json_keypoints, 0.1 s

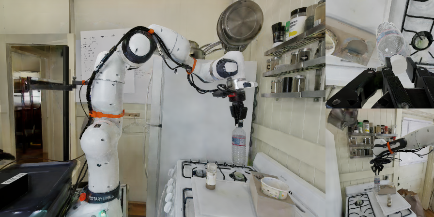R 616 57 335, 15 -4 -99, 23 97 -1, 27. Camera 76 -618 456, 22 97 -8, 97 -22 5
{"arm": {"points": [597.8, 62.6, 453.5, 610.4, 34.5, 335.2, 621.0, 80.0, 334.8]}}

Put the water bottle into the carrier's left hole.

{"arm": {"points": [623.2, 28.1, 460.7, 637.0, 14.1, 341.9, 641.9, 33.5, 341.9]}}
